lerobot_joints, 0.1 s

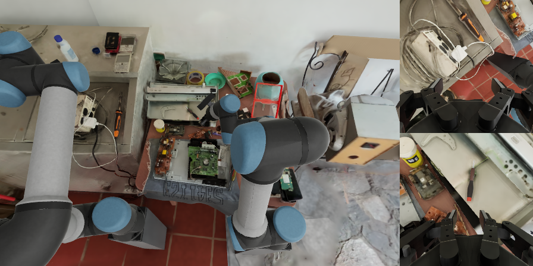R joints -169 -70 124 -167 -73 -40, 506 2 83, 31 37 -88, 81 -59 4, 41. L joints -170 -107 101 -83 -90 52, 332 504 378, -1 0 -100, -67 -74 1, 85. Camera -135 -11 1067, 49 3 -87, 5 -100 0
{"right_j1.pos": -168.8, "right_j2.pos": -70.2, "right_j3.pos": 124.4, "right_j4.pos": -167.0, "right_j5.pos": -72.5, "right_j6.pos": -39.8, "right_grip.pos": 48, "left_j1.pos": -169.6, "left_j2.pos": -107.1, "left_j3.pos": 101.2, "left_j4.pos": -83.4, "left_j5.pos": -90.2, "left_j6.pos": 52.0, "left_grip.pos": 100}

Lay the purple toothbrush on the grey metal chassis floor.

{"right_j1.pos": -168.4, "right_j2.pos": -76.6, "right_j3.pos": 117.6, "right_j4.pos": -134.7, "right_j5.pos": -85.6, "right_j6.pos": -63.7, "right_grip.pos": 33, "left_j1.pos": -169.6, "left_j2.pos": -107.1, "left_j3.pos": 101.2, "left_j4.pos": -83.4, "left_j5.pos": -90.2, "left_j6.pos": 52.0, "left_grip.pos": 100}
